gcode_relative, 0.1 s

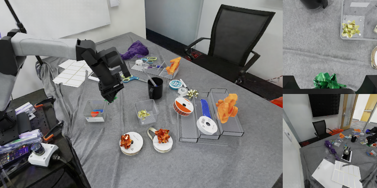R 433 -189 124, 29 -6 -95, -33 -94 -3, 42. Camera 269 -727 623, 40 63 -67, 81 -58 -6

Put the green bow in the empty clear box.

G91 G1 X0.1 Y-0.4 Z0.5 A-0.1 B-0.1 C0.1 S39.1
